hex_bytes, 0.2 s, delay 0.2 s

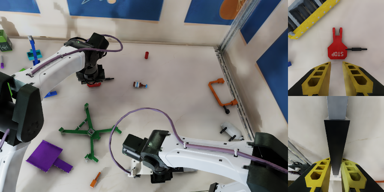R 148 686 135, 27 96 1, -6 0 100, 18. L -137 650 478, -6 95 32, 98 -1 21, 24. Camera 699, 10 84 54, 99 -12 0

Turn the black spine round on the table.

7FE7FB801800800800F548028007FC800800800BC7
